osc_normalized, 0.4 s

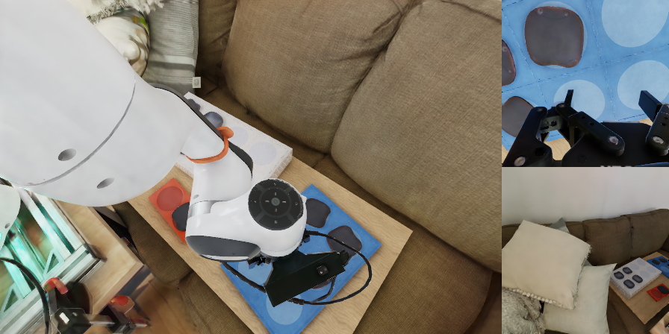R 368 -424 236, 1 2 -100, -92 38 0, 87. Camera 278 -518 880, 30 42 -86, 70 -71 -11

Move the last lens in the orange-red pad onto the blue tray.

[-0.121, 0.256, 0.011, 0.003, -0.003, 0.037, -1.00]
